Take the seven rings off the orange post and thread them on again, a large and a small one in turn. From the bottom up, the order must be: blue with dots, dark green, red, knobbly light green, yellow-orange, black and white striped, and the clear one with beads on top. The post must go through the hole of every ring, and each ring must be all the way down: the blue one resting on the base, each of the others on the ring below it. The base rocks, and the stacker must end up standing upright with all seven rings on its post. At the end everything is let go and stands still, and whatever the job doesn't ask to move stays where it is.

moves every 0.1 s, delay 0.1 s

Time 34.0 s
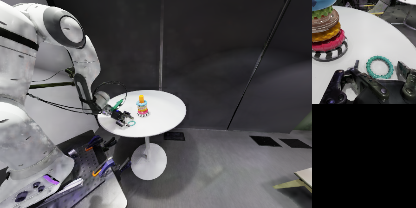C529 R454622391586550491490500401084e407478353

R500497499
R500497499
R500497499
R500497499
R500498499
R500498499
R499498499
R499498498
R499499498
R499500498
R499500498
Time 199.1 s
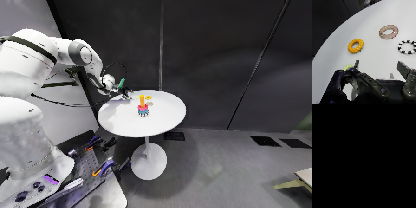C529 R438604483582554519498536407084e393499374

R493506549483480491500
R493506548484480492500
R494504539488485494500
R495504534490487495500
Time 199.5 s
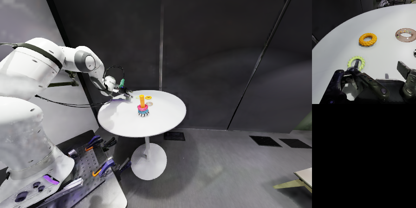C529 R436606494582551526519520404084e392507378

R495503532491488495500
R495502530491489495500
R495501527493490496500
R495500521495493497500
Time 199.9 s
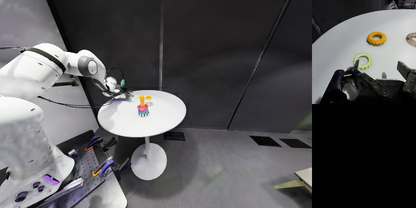C529 R435608501580551531530509405084e392512380

R495499519496494497500
R496498518496494497500
R495498519496494497500
R495499518496494497500
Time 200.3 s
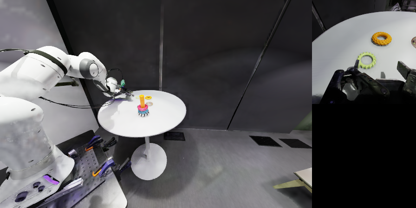C529 R435609504580551533535504407084e392515381

R496499517497495498500
R496499516497495498500
R497498514498496498500
R497498512499497499500
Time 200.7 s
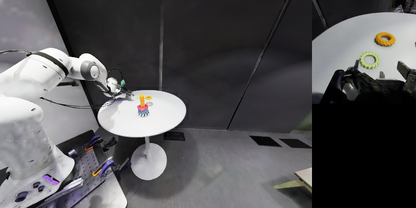C529 R434609507579551534539501408084e392517381

R497497510
R496497509
R497497508
R497497507
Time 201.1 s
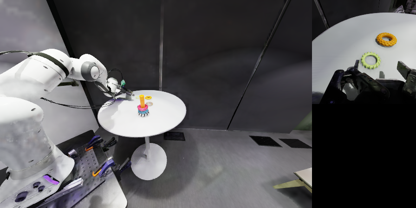C529 R434609508579551535540500408084e392518382

R497497506
R498499504
R499500502
hold
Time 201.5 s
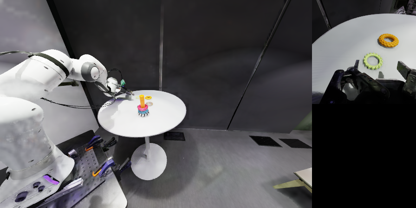C529 R433609509579550536541500409084e392519382

hold
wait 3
R505505502
R511511505
R519520508
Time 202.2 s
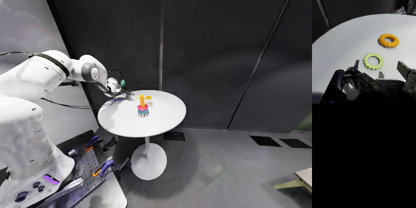C529 R434609510579550536542500409084e392521382

R523525510
R523526510
R520523510
R517519509
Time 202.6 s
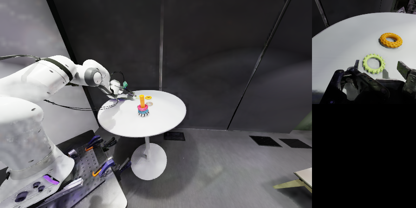C529 R440615512579550536542499409084e393528383

R514515509
R509509507
R508508505
R507508504
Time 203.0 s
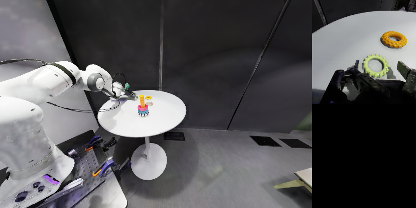C529 R443619514579549536542499409084e394535384

R508509504
R508510503
R508510502
R507511501
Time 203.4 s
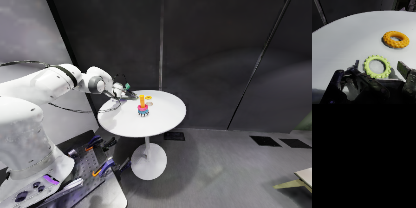C529 R445621515579549536542499409084e394539384

R505508501
R504506500
R503504500
R502503499
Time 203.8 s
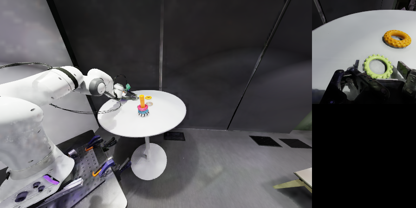C529 R445622515579549537542499409084e394541383

R502503499
R502503499
R501503499500501502460
R501503499500501502460
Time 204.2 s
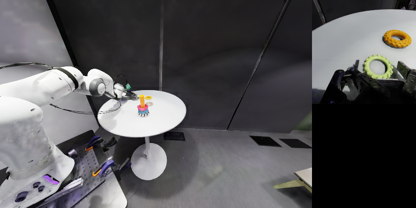C529 R446622515579549536542499409083e394542383

R500502499500501501463
R500501499500501501472
R499501499500500500481
R499501499499500500481
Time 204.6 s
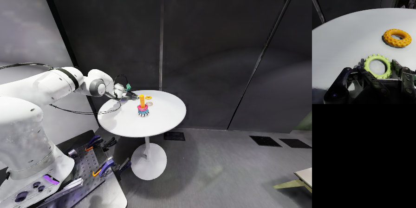C529 R446623515579550536541500409063e394542383

R499501499499500500481
hold
hold
hold
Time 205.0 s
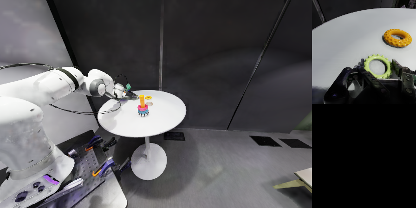C529 R446623515579550536541500409063e395541383

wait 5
R500492499
R500483499
R502464494
R504446488
R509437471500506500490
R513435454499511500490
R515439438499515500490
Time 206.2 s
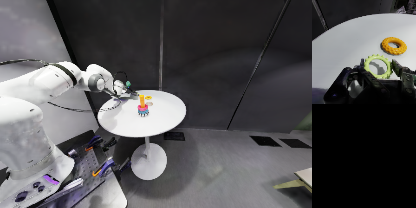C529 R447612515580550534539500408063e395533383

R516443428499516500490
R511459440500512500490
R512459437500512499490
R515457432501513499490
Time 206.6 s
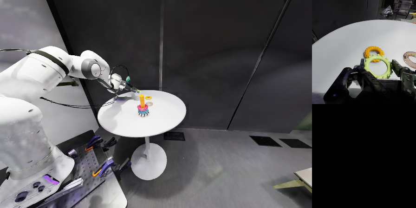C529 R451598502583551523527499404063e396514379

R517452426501515499490
R514459440501511499490
R514456438502512499490
R515454434502513499490
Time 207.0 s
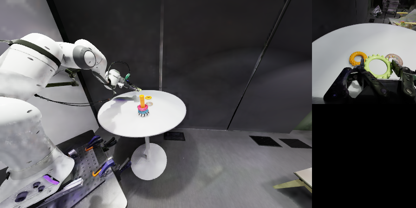C529 R455588489585551512516498401063e397500374

R518450427502515499490
R514459441502511499490
R513463444502511498490
R513468444502512498490
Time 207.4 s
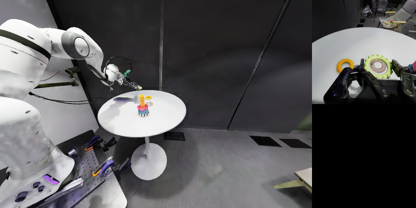C529 R459578476586551502504498400063e397490368

R514470441502514498490
R511476453503510498490
R513478451503507498490
R515480446503505498490
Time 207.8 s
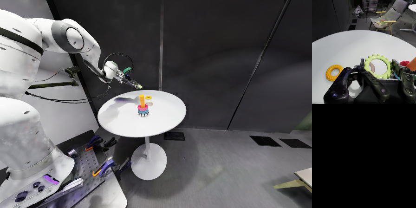C529 R461572465586551494494497400063e396484363

R517480439503505498490
R514482449503503498490
R513486448503502499490
R513491445504501499490
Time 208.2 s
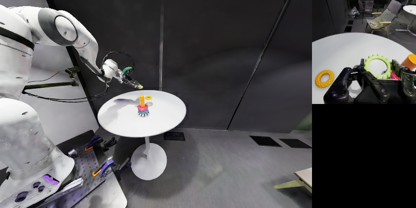C529 R465569455586551490491496400063e396478357

R515494440504501499490
R513494450504500498490
R514493451504500498490
R513493453504499497490
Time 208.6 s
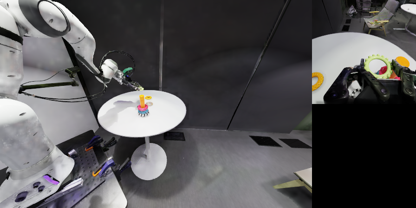C529 R468570443585552489489496401063e396472350

R514494454504499497490
R513494457504499497490
R510493465504499497490
R509493469504499497490
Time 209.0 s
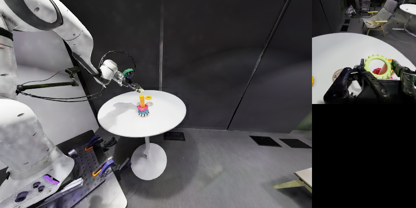C529 R470571434585552488489496401063e396469345

R508493473504499497490
R508493474504499497490
R509493475504499498490
R509493476505499498490
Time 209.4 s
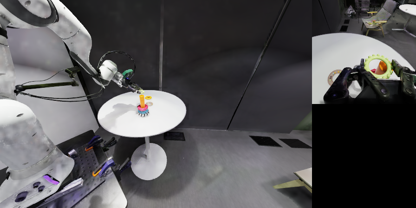C529 R471572430585551488489496401063e395467343

R508492478505499498490
R508492478504499497490
R508492478504499497490
R507493480504499497490
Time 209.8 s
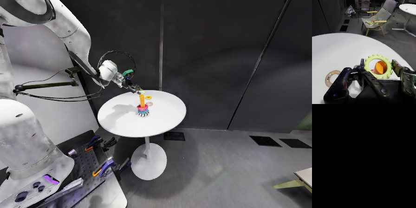C529 R472572427585551489489496401063e395466341

R507493483504499498490
R506492485504499498490
R506492486504499498490
R506492486504499498490
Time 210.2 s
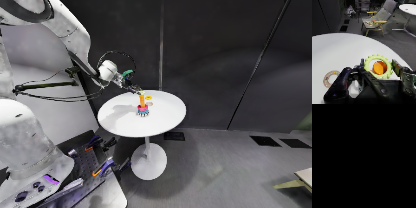C529 R472572426585551489490496401063e395466340

R506492487504499498490
R505493487503500498490
R502496490
R499498494
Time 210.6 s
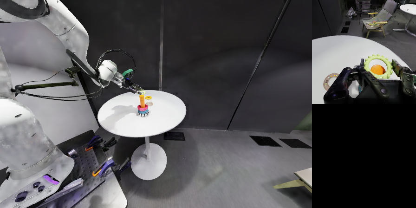C529 R474570423586550491490499401063e395465337

R498501498
hold
R500502502
R500501503
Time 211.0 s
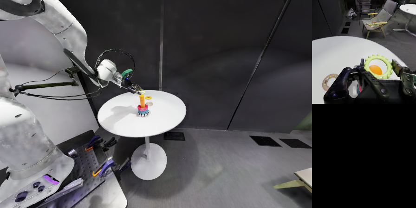C529 R474570422586550491490500400063e394464336

R500501503
R500501503
R500501503
R500501503
R500501503
R501501503
R501501503
R501501503
R501501502
R501500502
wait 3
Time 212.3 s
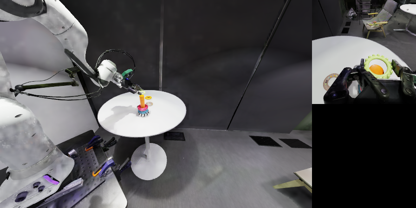C529 R474570423586550491490500400063e394464337

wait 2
R500505498
R500510498
R500515499
R500518499
R501519500
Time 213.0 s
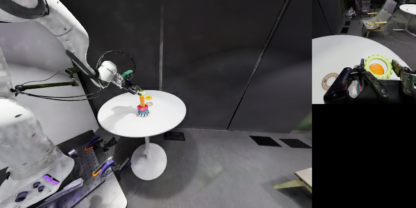C529 R474573422586550491490499401063e395465338

R501520501
R501524502
R501528503
R501534503
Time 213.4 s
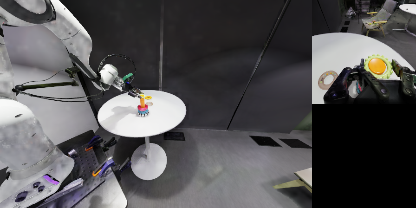C529 R474579422586550490490498401063e396467341

R501537504
R502536504
R502530504
R502524504
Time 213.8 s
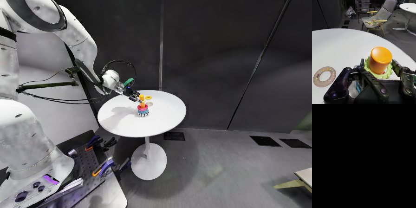C529 R474589422586550490489498401063e399471347

R502519504
R502515504
R502513503
R502512502
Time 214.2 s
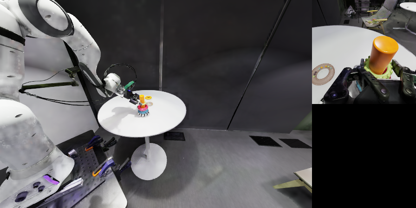C529 R474594422586550490489498401063e400474350

R501510502
R501510502
R501510502
R502509502
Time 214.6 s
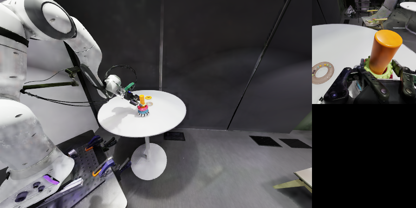C529 R474597422586550490489498401063e401475352

R502506502
R502504502
R502502502
R501501501
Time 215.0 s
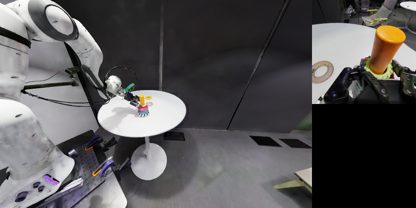C529 R474599423586550490489498401063e401476353

R501501501502499500521
R501502501502499501521
R500502500501499501521
R500502499500500501514
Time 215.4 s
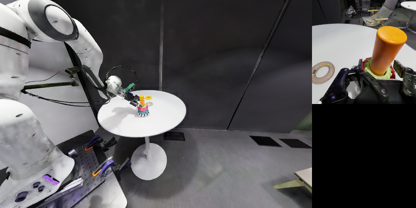C529 R474599423586549491490499401075e401476353

R499501499500500500505
R498501499
R499500499
hold
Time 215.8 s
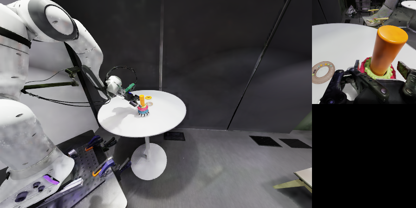C529 R474599423586550491490500401085e401476353

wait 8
R491494500
R483489501
R470482502
R461475501
R455470498
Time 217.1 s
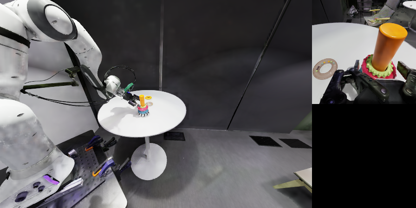C529 R470598425587550493492500400085e400475353

R455469504502504502460
R457471509504505503460
R469478507503505503460
R483489517507508506460
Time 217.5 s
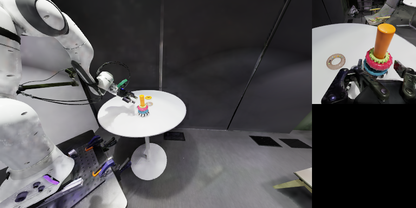C529 R457591429586551494491504401068e395472350

R494499528512511508466
R500503528512510508475
R502510536513511509484
R503517541515512510493
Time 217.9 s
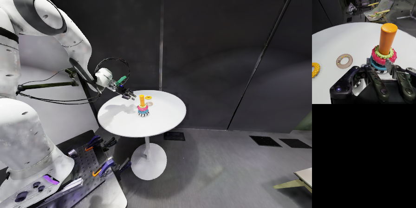C529 R454588435583555495484514402034e394472350

R503518538513511510500
R504519543514511510500
R504520547516512511500
R503517542514511510500
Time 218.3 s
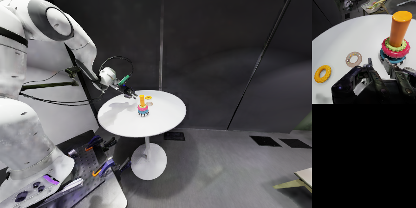C529 R455591445579562496474527407030e397476354

R504518545515511511500
R504518548516512512500
R503516542514510511500
R504517545515511511500
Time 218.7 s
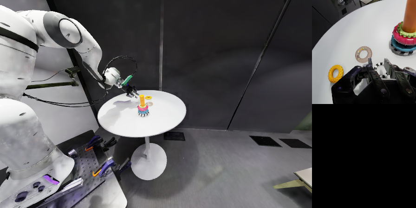C529 R456594456573568500464538415030e400481359

R503518548516511511500
R502517543514510510500
R503517546515510511500
R504518549516511512500
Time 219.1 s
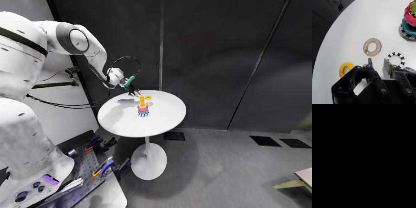C529 R458597467568573504454548425030e402487364

R504516544514510511500
R505516546515510511500
R505517550517511512500
R504516544515510511500
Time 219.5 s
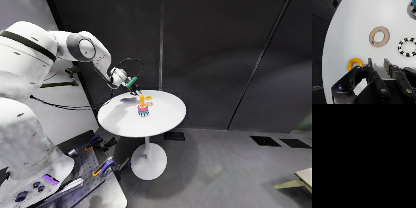C529 R459600478563577510444554438030e405494368

R505515543514509510500
R504515541513509510500
R503513539512508510500
R503512535511507509500
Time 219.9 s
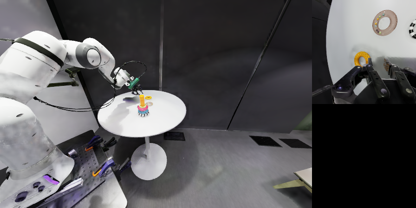C529 R460603488559579516435558450030e407501372

R502509526508505507500
R502509522507504506500
R502508520506504506500
R501507519506504506500
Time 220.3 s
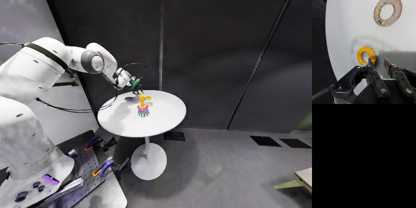C529 R461605494557580519431559458030e408507374

R501506519506503506500
R501506518505503506500
R500506515504503506500
R500506515504503506500
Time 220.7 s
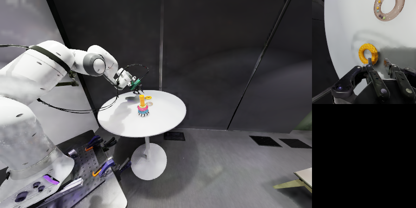C529 R461606498556580521429559462030e409510375

R501506515504503506500
R501505512503502505500
R501505510503501505500
R500504508502501504500
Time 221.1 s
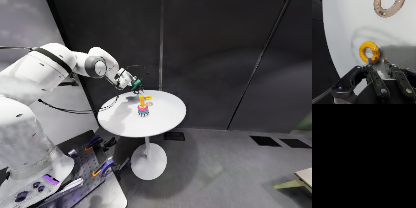C529 R462606500555580522428559464030e409512376

R499504507502501504500
R499503507501501504500
R499503506501501504500
R500503505501501503500
